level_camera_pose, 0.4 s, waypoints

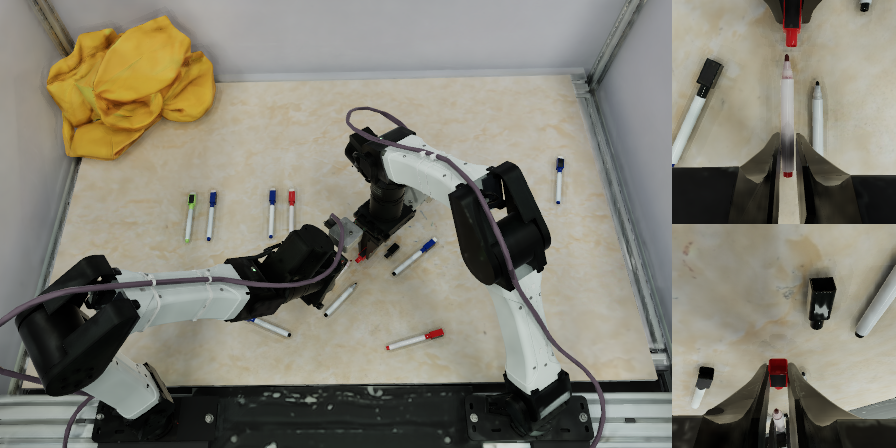R 33 940 467, -3 99 -11, 69 -6 -72, 12. L -42 921 394, 48 72 50, 73 0 -68, 8. Camera 975, -3 87 48, 100 3 0
R508735367497599489569494428012 L490730348548572550573500432008

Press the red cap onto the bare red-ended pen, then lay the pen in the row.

R508731368494600493569499428000 L490730349548572550573500432000
